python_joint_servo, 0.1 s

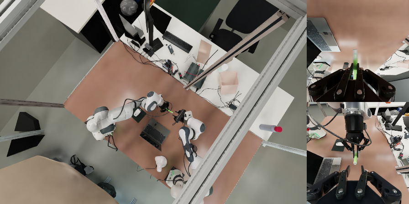R joints 17 27 20 -89 26 130 -71, 575 -26 313, -2 57 -82, 100 2 -1, 42. L joints -25 24 -9 -101 -47 139 -91, 570 56 254, 1 -64 -77, 100 2 0, 14. Camera 455 166 1528, 7 5 -100, 59 -81 0
right.servo_j([0.301, 0.466, 0.348, -1.548, 0.455, 2.274, -1.246])
right.gripper.move(0.042)
left.servo_j([-0.444, 0.418, -0.150, -1.769, -0.820, 2.418, -1.588])
left.gripper.move(0.014)

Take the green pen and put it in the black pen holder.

right.servo_j([0.308, 0.472, 0.349, -1.547, 0.451, 2.284, -1.241])
left.servo_j([-0.443, 0.417, -0.148, -1.769, -0.818, 2.415, -1.586])
left.gripper.move(0.000)
